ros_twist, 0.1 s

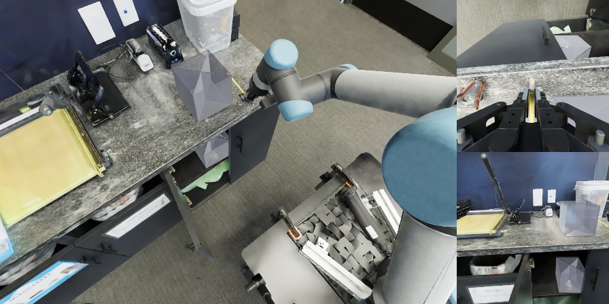R 721 5 455, 34 -2 -94, 4 100 0, 7. Camera 298 384 1147, 37 -25 -89, -56 -83 0

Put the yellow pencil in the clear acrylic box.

twist: {linear: {x: 0.062, y: -0.003, z: 0.207}, angular: {x: 0.11, y: -0.05, z: -0.12}}
gripper: {position: 0.000}
